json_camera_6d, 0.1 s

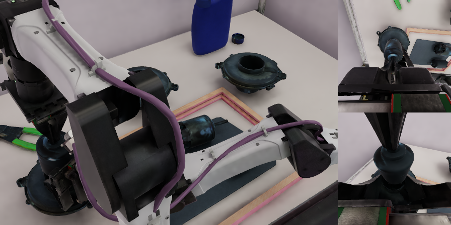R -212 113 767, -83 -34 43, 55 -57 61, 72. L -212 36 696, -18 54 82, 77 -44 46, 8. Camera 705, 0 -73 -68
{"right": {"position": [-0.212, 0.113, 0.767], "rotation": [-0.040, -0.745, -0.666, 0.550, -0.573, 0.608], "gripper": 0.072}, "left": {"position": [-0.212, 0.036, 0.696], "rotation": [-0.612, -0.714, 0.340, 0.770, -0.439, 0.463], "gripper": 0.008}}

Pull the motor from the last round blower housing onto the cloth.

{"right": {"position": [-0.203, 0.133, 0.788], "rotation": [-0.075, -0.738, -0.671, 0.547, -0.593, 0.591], "gripper": 0.058}, "left": {"position": [-0.213, 0.032, 0.692], "rotation": [-0.615, -0.715, 0.334, 0.765, -0.436, 0.475], "gripper": 0.000}}
